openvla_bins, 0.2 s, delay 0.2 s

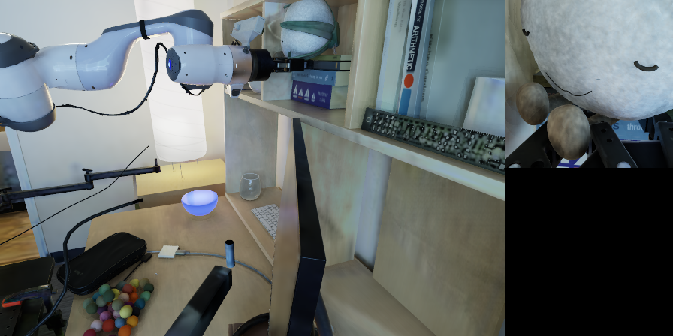R 136 -272 805, 90 -15 40, 43 30 -85, 40. Camera 611, 0 -94 -35

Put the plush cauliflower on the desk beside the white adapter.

127 128 127 131 123 121 115
